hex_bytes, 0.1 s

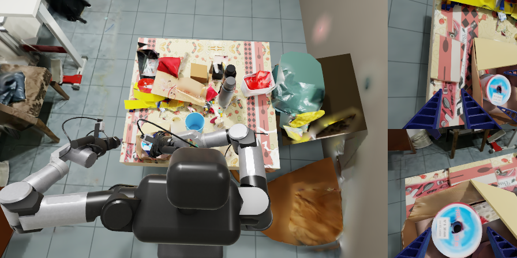R -228 1147 295, -71 67 22, 29 -1 96, 79. L -373 1095 304, 26 83 50, 95 -31 2, 29. Camera 1206, 1 95 31, 100 -1 0

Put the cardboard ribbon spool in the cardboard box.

8298087CF8027F68063E1800800800800800800BB4
